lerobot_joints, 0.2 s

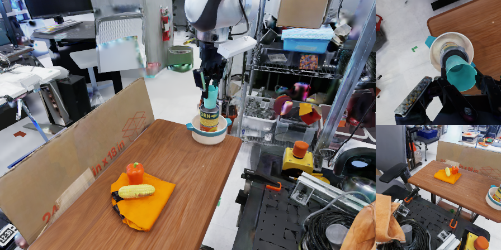R joints -7 21 -21 -114 10 134 -17, 539 -275 172, -1 0 -100, 29 96 0, 49. Camera 290 406 531, 36 -75 -56, -90 -44 0
{"j1.pos": -7.0, "j2.pos": 21.0, "j3.pos": -21.0, "j4.pos": -113.9, "j5.pos": 10.2, "j6.pos": 133.9, "j7.pos": -17.1, "grip.pos": 55}

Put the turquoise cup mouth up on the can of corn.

{"j1.pos": -6.8, "j2.pos": 20.2, "j3.pos": -21.1, "j4.pos": -115.2, "j5.pos": 9.8, "j6.pos": 135.0, "j7.pos": -17.0, "grip.pos": 34}
